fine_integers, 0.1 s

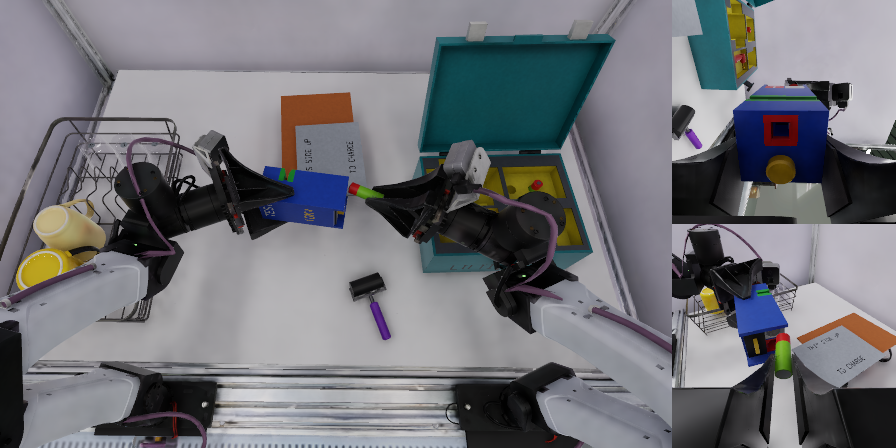R 273 -57 243, 43 90 11, 90 -43 -3, 16. L 274 75 224, 39 -92 -4, 3 -3 100, 60. Camera -1 0 728, 43 0 -90, 1 -100 0
27270,-5721,24350,-14340,-8718,-15731,1640,27362,7545,22369,15809,3404,2951,6024

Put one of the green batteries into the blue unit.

27154,-5044,24190,-14312,-8879,-15446,104,27340,7548,22351,15812,3409,2943,4012
